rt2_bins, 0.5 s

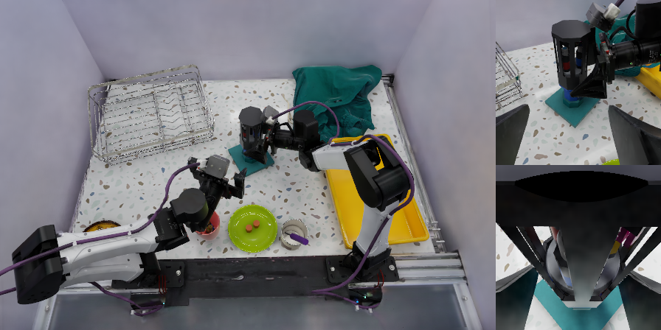R 383 4 115, 33 93 -20, 94 -33 0, 85. L 235 66 229, 92 -39 -2, -39 -92 -1, 85. Camera -178 23 961, 49 -1 -87, -3 -100 0

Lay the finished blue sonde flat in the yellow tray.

0 128 128 128 128 128 128 0 128 128 128 128 128 128 0
